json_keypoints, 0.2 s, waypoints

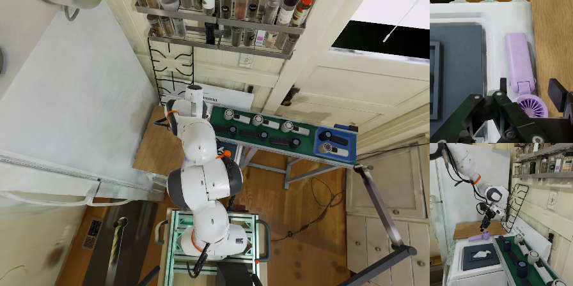R 468 166 121, -48 12 -87, 22 98 1, 52. Camera 132 -7 1152, 31 3 -95, 6 -100 -1
{"arm": {"points": [525.3, 151.5, 225.5, 459.7, 130.6, 120.8, 475.5, 200.5, 121.5]}}

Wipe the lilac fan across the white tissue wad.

{"arm": {"points": [518.2, 159.4, 219.7, 458.5, 131.8, 113.1, 468.6, 202.9, 113.2]}}
